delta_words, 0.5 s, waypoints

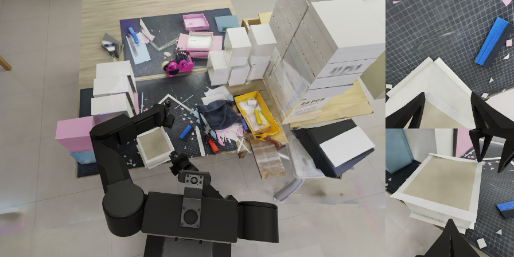R -95 1144 418, -61 45 66, 73 0 68, 0. L -131 1154 602, 8 100 -3, 97 -8 -25, 59. Camera 1266, 1 89 46, 100 -2 0

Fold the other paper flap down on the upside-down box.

R left 3 down 40 away 9 tipnear 1 tipright 1 L left 4 down 11 near 10 tipnear 2 open 1
